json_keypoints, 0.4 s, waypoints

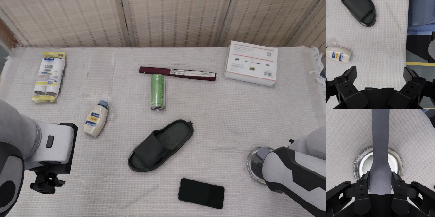R 357 -367 93, 0 1 -100, -69 73 0, 37. L 327 250 300, -1 -2 -100, -100 1 1, 85. Camera 226 -1 861, 40 1 -92, 0 -100 -1
{"right": {"points": [356.5, -368.1, 212.8, 376.4, -388.0, 92.7, 337.1, -346.3, 93.0]}, "left": {"points": [328.4, 252.5, 420.3, 274.6, 250.1, 300.9, 379.5, 249.5, 299.7]}}

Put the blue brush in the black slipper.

{"right": {"points": [346.5, -368.2, 247.2, 353.2, -376.2, 127.2, 339.4, -361.3, 127.1]}}
